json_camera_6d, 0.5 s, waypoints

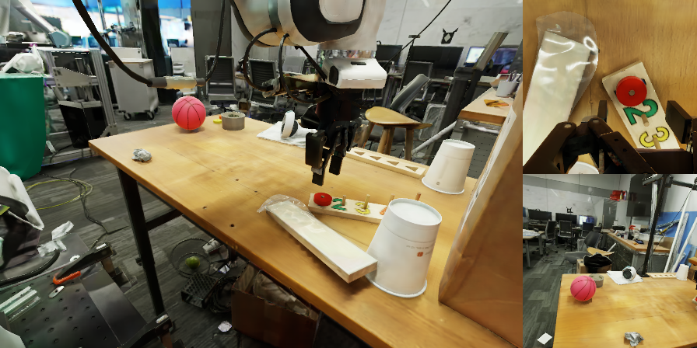R 125 2 493, -4 89 45, 67 -31 67, 54. Camera 291, 4 -89 -45
{"arm": {"position": [0.125, 0.002, 0.493], "rotation": [-0.737, -0.326, 0.592, 0.675, -0.307, 0.671], "gripper": 0.054}}

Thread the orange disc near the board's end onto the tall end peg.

{"arm": {"position": [0.124, 0.046, 0.514], "rotation": [-0.734, -0.329, 0.594, 0.678, -0.304, 0.669], "gripper": 0.054}}
